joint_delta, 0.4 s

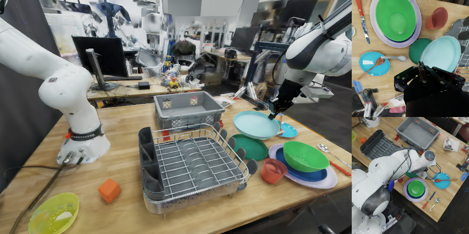R joints 11 21 -14 -124 27 145 -27, 571 -15 186, 5 16 -99, -4 99 16, 3. Camera 170 565 528, 81 -24 -54, -27 -96 2

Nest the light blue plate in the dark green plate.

R434592536556581480428498
